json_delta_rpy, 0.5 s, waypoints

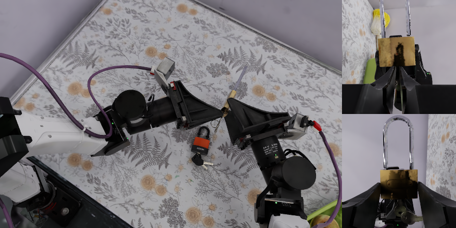R 399 0 198, 65 76 0, 0 0 -100, 57. L 371 27 198, 78 -63 0, -5 -6 100, 7. Camera 139 -6 762, 29 19 -94, 54 -84 0

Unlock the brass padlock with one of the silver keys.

{"right": {"position": {"x": 12.7, "y": -9.1, "z": -1.3}, "rotation": {"roll": -0.2, "pitch": 0.1, "yaw": -4.0}, "grip": 0.17}, "left": {"position": {"x": -20.5, "y": -8.1, "z": -5.7}, "rotation": {"roll": 0.6, "pitch": 1.2, "yaw": -3.4}, "grip": 0.00}}
